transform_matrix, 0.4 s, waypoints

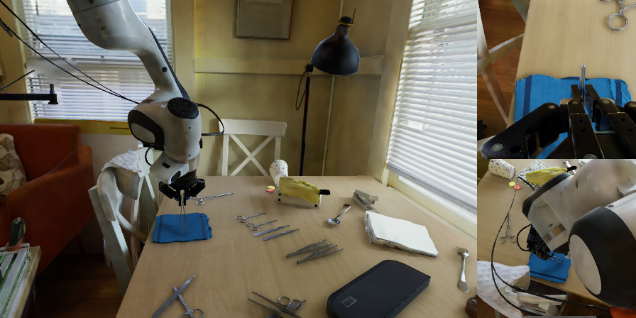R 475 236 63, 11 48 -87, 98 -22 1, 7. Camera 252 -579 432, 43 86 -27, 90 -44 3
matrix: 0.187 0.976 0.112 0.475 0.850 -0.218 0.479 0.236 0.492 0.006 -0.871 0.063; gripper: 0.007

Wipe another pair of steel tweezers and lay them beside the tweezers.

matrix: 0.191 0.975 0.112 0.482 0.848 -0.221 0.482 0.265 0.494 0.003 -0.869 0.055; gripper: 0.000
